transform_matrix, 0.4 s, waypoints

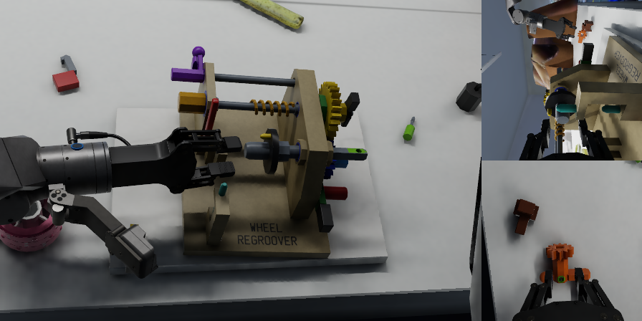R 411 -449 59, 17 36 -92, 98 -2 18, 30. L 437 40 115, 12 -99 -2, -9 0 -100, 38. Camera 2 203 750, 55 -23 -81, -12 -97 19
right matrix: -0.048 0.984 0.174 0.411 0.934 -0.017 0.358 -0.449 0.355 0.179 -0.917 0.059; gripper: 0.030
left matrix: -0.988 -0.094 0.119 0.437 -0.120 0.004 -0.993 0.040 0.093 -0.996 -0.016 0.115; gripper: 0.038

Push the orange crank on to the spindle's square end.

right matrix: -0.034 0.986 0.163 0.409 0.936 -0.025 0.350 -0.454 0.349 0.165 -0.922 0.053; gripper: 0.031
left matrix: -0.986 -0.108 0.126 0.439 -0.126 -0.007 -0.992 0.040 0.108 -0.994 -0.007 0.117; gripper: 0.039
